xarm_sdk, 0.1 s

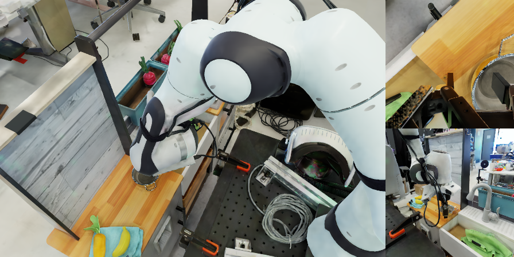R 550 -40 28, 7 10 -99, 62 78 12, 49. Camera 223 340 915, 28 -54 -79, -89 -46 0
arm.set_servo_cartesian([549.8, -39.9, 28.5, 173.0, -0.1, 141.5])
arm.set_gripper_position(492)

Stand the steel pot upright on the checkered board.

arm.set_servo_cartesian([560.6, -44.9, 23.6, 172.1, -0.4, 140.0])
arm.set_gripper_position(484)
